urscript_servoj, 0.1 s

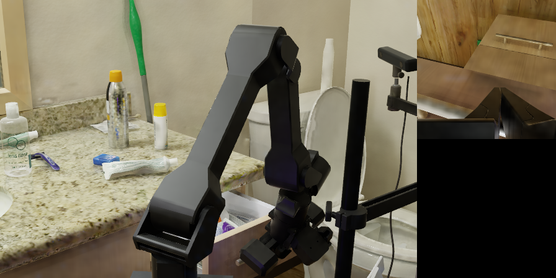R joints -28 136 58 11 -19 104, 392 -140 -93, 48 12 -87, -71 63 -31, 0. Camera -641 -105 467, 95 9 -30, 10 -100 0
servoj([-0.4843, 2.3706, 1.0168, 0.1846, -0.3382, 1.8137])
rq_move(255)

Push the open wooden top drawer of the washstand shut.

servoj([-0.4603, 2.3840, 1.0296, 0.1901, -0.3434, 1.8330])
